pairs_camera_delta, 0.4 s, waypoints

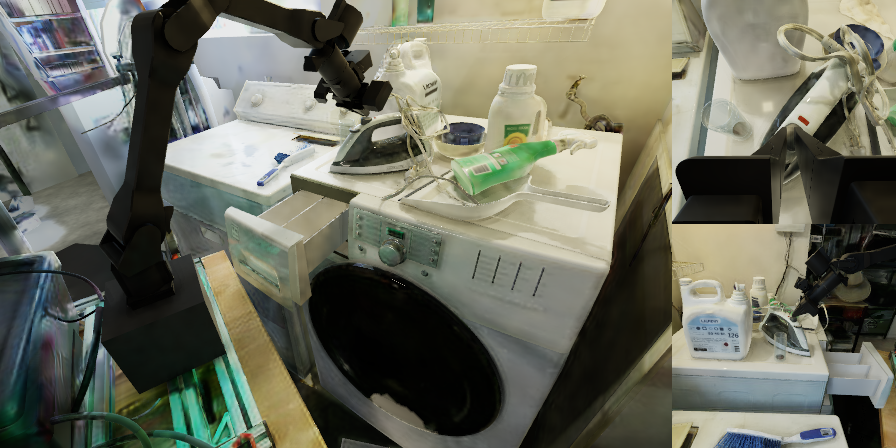R 67 -266 774, 49 32 81, 74 33 -58, 7. Camera 358, -7 -83 -55

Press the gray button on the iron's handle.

position x=-3 y=-17 z=-14 rotation rx=-0.4 ry=+0.4 rz=+0.0 grip=+7
